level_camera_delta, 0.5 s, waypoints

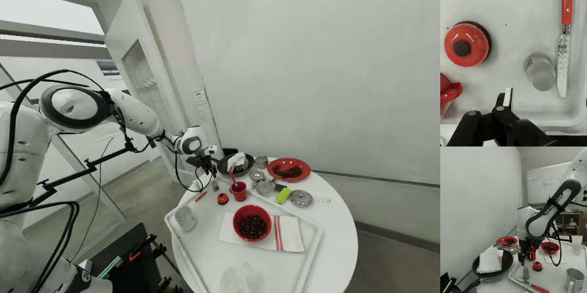R -181 466 666, 0 100 0, -67 0 74, 71. Camera 592, -10 38 92, 97 25 0

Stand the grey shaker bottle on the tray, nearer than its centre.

R500560502500500498500
